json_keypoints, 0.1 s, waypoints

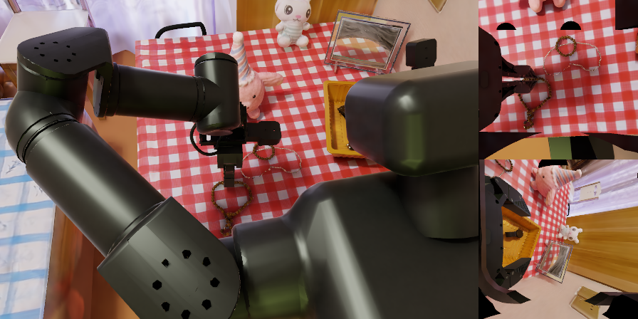R 484 -243 151, 82 10 -56, 14 -99 2, 108. L 345 149 18, 1 3 -100, -99 14 0, 5. Camera -88 208 807, 53 -10 -84, -19 -98 1
{"right": {"points": [385.3, -255.3, 218.7, 474.6, -179.5, 149.7, 492.5, -306.0, 152.2]}, "left": {"points": [343.8, 145.5, 137.5, 332.1, 150.6, 17.5, 357.0, 147.1, 17.5]}}

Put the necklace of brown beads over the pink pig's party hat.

{"left": {"points": [343.5, 145.6, 136.7, 332.4, 151.2, 17.0, 352.2, 148.4, 16.7]}}
